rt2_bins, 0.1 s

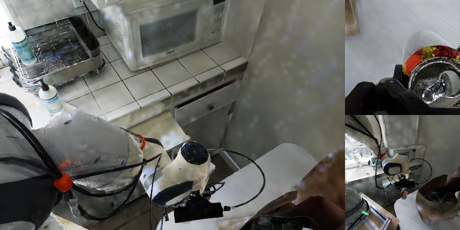R 292 -251 -14, -2 2 -100, -48 87 2, 66. Camera -29 -332 880, 58 24 -78, 39 -92 0

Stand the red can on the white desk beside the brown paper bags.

0 127 127 118 128 128 128 65
